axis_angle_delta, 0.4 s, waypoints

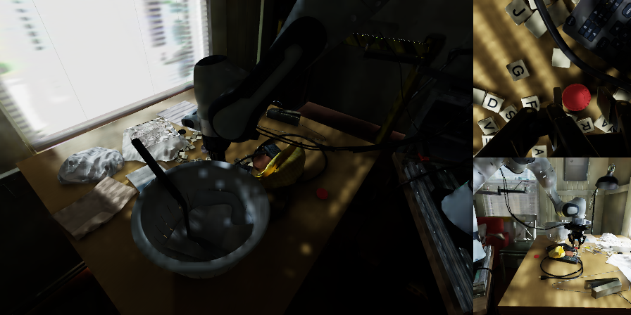R 655 -12 17, -1 0 -100, -58 82 1, 42. Camera 479 472 530, 18 -73 -65, -97 -25 1

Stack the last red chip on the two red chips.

position: 0.4 0.0 -0.3; rotation: -0.15 -0.52 -0.84 0.4; gripper: 4.2
